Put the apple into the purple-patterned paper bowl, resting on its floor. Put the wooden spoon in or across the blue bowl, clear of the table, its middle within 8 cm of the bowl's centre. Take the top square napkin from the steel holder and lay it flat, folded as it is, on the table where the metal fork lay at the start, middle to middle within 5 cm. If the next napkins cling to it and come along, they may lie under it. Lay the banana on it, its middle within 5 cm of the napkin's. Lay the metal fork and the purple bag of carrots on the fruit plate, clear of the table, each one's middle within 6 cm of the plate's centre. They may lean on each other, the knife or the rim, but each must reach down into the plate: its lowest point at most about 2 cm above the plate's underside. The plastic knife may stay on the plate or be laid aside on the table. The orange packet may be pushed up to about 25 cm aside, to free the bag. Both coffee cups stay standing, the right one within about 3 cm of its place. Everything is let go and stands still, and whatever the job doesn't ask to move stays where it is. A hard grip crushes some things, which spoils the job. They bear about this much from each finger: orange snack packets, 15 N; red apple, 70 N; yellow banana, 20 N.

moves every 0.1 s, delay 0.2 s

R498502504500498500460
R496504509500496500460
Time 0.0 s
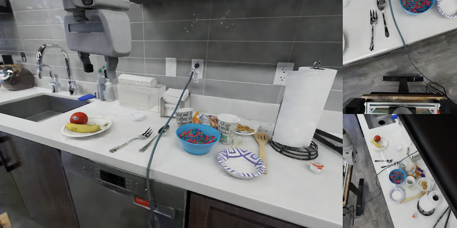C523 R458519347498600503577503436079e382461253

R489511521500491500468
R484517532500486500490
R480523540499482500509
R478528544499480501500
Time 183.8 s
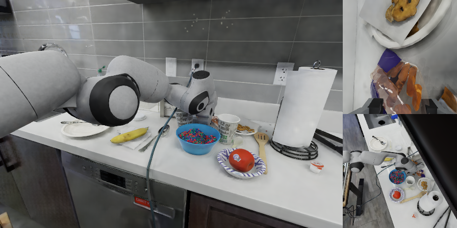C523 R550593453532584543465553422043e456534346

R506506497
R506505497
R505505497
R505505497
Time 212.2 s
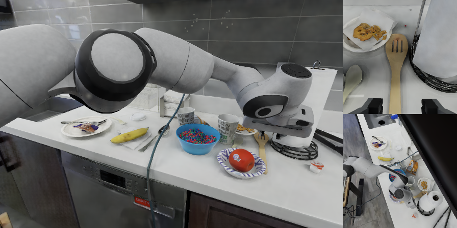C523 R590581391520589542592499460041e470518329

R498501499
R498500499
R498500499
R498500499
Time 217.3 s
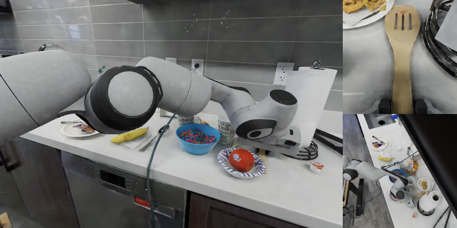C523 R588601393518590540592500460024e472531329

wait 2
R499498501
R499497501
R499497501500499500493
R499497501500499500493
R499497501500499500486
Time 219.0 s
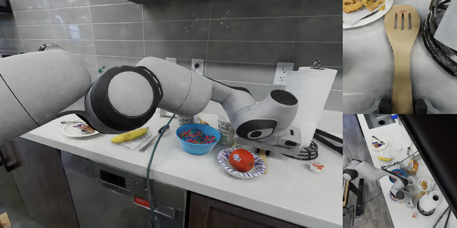C523 R588601393517590540591500460024e472531329

R500498501
hold
hold
hold
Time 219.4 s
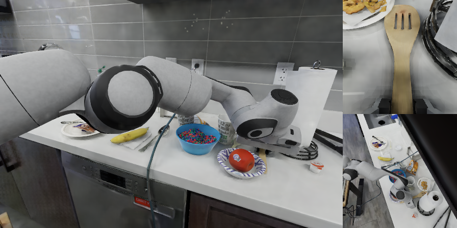C523 R588600393517590540592500460024e472530329

hold
hold
hold
R501500499
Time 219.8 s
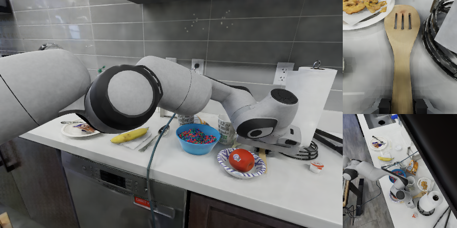C523 R588600393517590540592500460024e472530329

R502500498499499500490
R504499494498496500490
R506498492497494501490
R507495488497493501490
R509493486496493501490
R508492485495493501490
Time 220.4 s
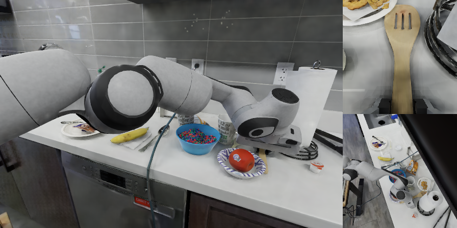C523 R588600392515591539593500464024e472530328

R506491486494494501490
R503489486493495501490
R500487486492496501490
R497482486492497501490
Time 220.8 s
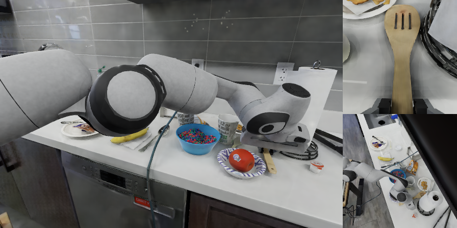C523 R589597387510593535595501470024e474530326

R494477486493498501490
R489469486496499500490
R484464486499501500490
R476457487502504499490
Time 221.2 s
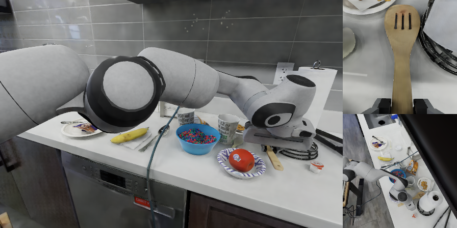C523 R589592384509595529596500473024e473526326

R470452487505506499490
R464450489507508498490
R460449489508508498490
R465459490508508498490
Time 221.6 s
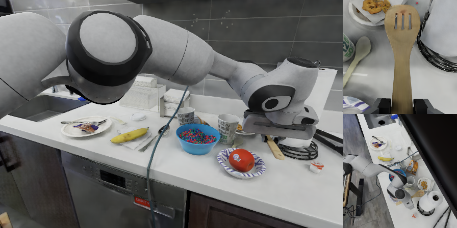C523 R584580381510595529596499471024e467510329

R471469491507507499490e469449494
R482483492506505499490e481468493
R493493492504504499490
R500498493502503498490
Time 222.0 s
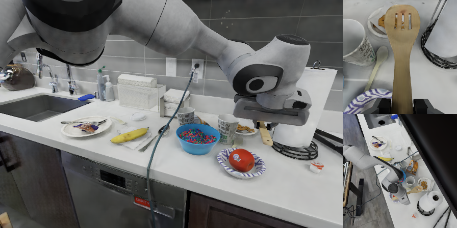C523 R574567380512593534594500466024e457493330

R504500495501503498490
R505499497501502498490
R505497498501502497490
R505497499501502498490
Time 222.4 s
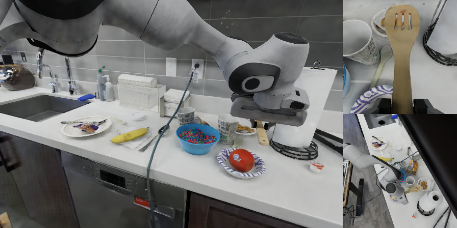C523 R572567379512593535594501465024e455490329

R503497499
R501498500
hold
hold
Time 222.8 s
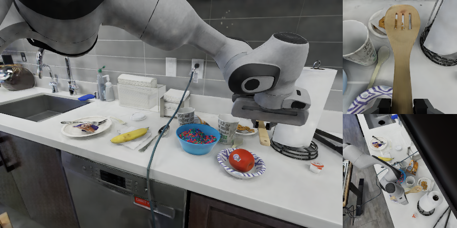C523 R573566379514593535593499464024e455490329

hold
hold
hold
R495499500
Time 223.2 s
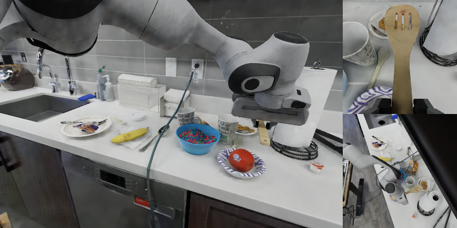C523 R573566379515592536593499463024e455489328

R490497501501501500490
R476494503501503499490
R463491505501504499490
R464491504501503500490
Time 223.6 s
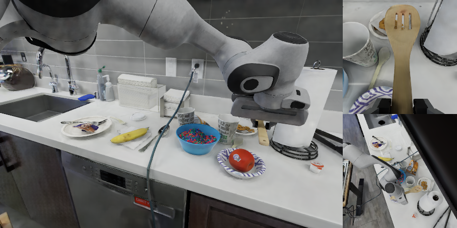C523 R572566379515592536593500463024e454488328

R458490505501504501490
R456490504502505501490
R454491503502506500490
R451493504502506500490
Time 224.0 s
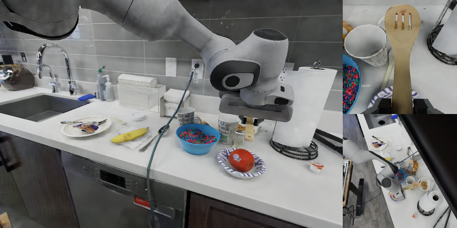C523 R563564381517591537592499460024e446481328

R448494506501506500490
R450495506501505500490
R450497507501505500490
R451499508501505500490
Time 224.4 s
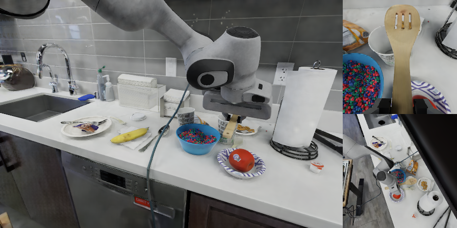C523 R549562383519591538590499456024e437474326

R453500508501505500490
R454502509500504500490
R455504509500504500490
R462503508500503499490e487487485
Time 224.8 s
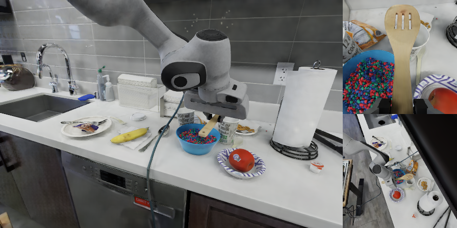C523 R534563386521590539587500451024e429468323

R468511507500503499490e493493492
R473518508
R484515506
R493519506
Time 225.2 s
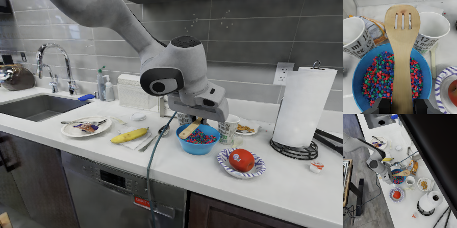C523 R521567389523590538586500449024e425465321

R501520505
R506522505
R510518505
R511518506
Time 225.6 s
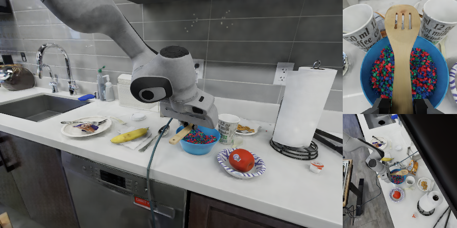C523 R516573389522590538585501448024e424465321

R512516507
R512515509
R513514509
R514510510
